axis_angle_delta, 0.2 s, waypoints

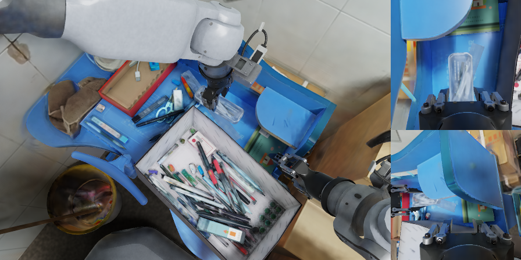R 513 -107 130, 24 55 -80, -12 -80 -59, 40. L 590 92 68, 5 -8 -100, -100 1 -5, 48. Camera 289 -29 780, 27 17 -95, 56 -83 1

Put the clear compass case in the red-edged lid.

right position: 0.0 0.0 0.0; rotation: 0.38 0.58 -0.72 0.1
left position: 0.3 3.1 0.7; rotation: -0.06 0.00 1.00 9.6; gripper: 3.3
